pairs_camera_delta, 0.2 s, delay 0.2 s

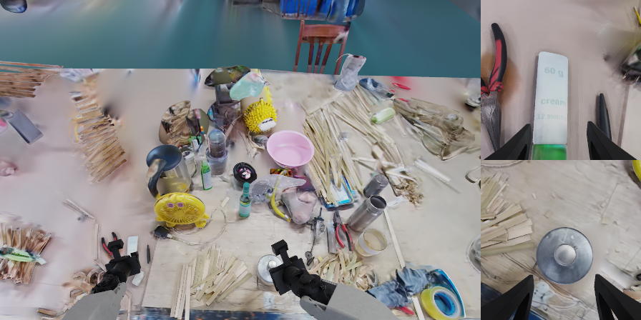R 128 352 777, -24 13 96, 90 -34 27, 53. L -425 374 918, -16 -9 98, 96 -24 13, 47. Base. Camera 1009, 2 -61 -79

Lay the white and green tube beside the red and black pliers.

R: grip=+1 | L: position x=+8 y=-7 z=-58 rotation rx=+0.0 ry=-0.1 rz=-0.2 grip=+1 | base forward=+0 left=+0 turn_left=+0.0
